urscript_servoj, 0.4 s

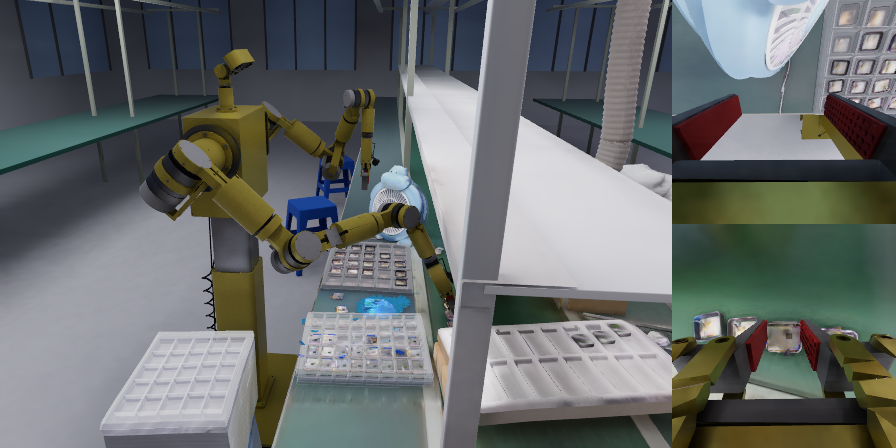R joints -44 91 -142 61 25 -65 -143, 702 -179 29, 43 22 -87, 19 -97 -15, 36. L joints -138 -71 116 -116 -59 143 -57, 406 426 218, -2 0 -100, -1 -100 0, 83. Camera 492 -1495 761, -10 93 -34, 99 11 0
servoj([-0.7748, 1.5861, -2.4783, 1.0587, 0.4306, -1.1363, -2.4941]) # right
rq_move(143) # right
servoj([-2.4036, -1.2472, 2.0227, -2.0172, -1.0291, 2.4902, -0.9954]) # left
rq_move(0) # left

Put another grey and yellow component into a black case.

servoj([-0.7862, 1.5752, -2.4793, 1.0820, 0.4222, -1.1426, -2.4754]) # right
rq_move(158) # right
